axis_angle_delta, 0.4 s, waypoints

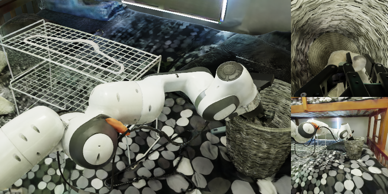R 925 169 183, 56 12 -82, 56 -78 27, 28. Camera 263 -499 968, 27 74 -62, 94 -34 0

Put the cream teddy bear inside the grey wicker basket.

position: 0.2 0.4 -0.4; rotation: -0.43 -0.57 0.70 0.7; gripper: 0.0
